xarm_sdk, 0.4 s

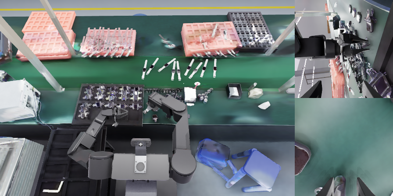R 512 -57 20, 1 2 -100, 69 72 2, 26. L 422 152 141, 18 -97 -19, -3 18 -98, 45. Camera -86 -47 1352, 47 3 -88, 2 -100 -2
right.set_servo_cartesian([512.2, -57.2, 19.7, 179.0, -0.3, 136.0])
right.set_gripper_position(221)
left.set_servo_cartesian([422.4, 151.7, 141.3, -100.7, 0.1, -169.5])
left.set_gripper_position(383)

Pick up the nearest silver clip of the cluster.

right.set_servo_cartesian([511.1, -62.2, 12.9, 179.9, 0.1, 136.3])
right.set_gripper_position(233)
left.set_servo_cartesian([422.4, 151.7, 141.2, -100.7, 0.1, -169.5])
left.set_gripper_position(395)
